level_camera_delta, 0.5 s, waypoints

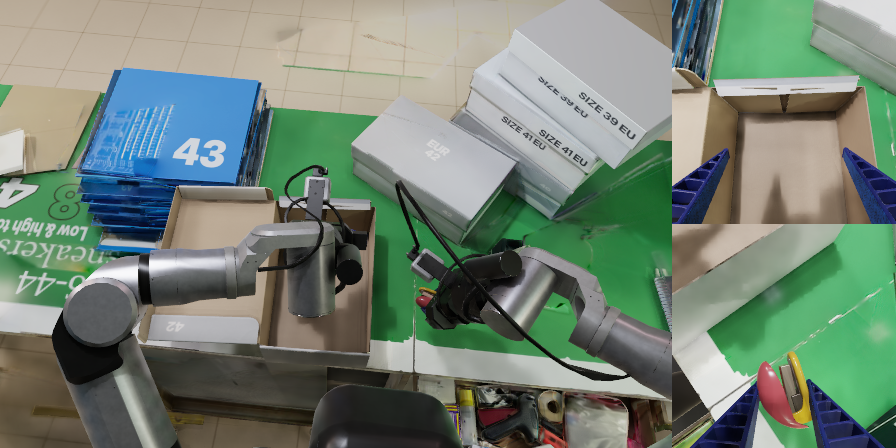R 195 923 363, -33 88 34, 62 -7 78, 41. L -13 858 478, 4 74 67, 100 0 -6, 103. Camera 1030, 1 87 50, 100 -2 0

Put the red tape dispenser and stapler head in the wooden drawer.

R502493475500502499459 L500500500500500500501
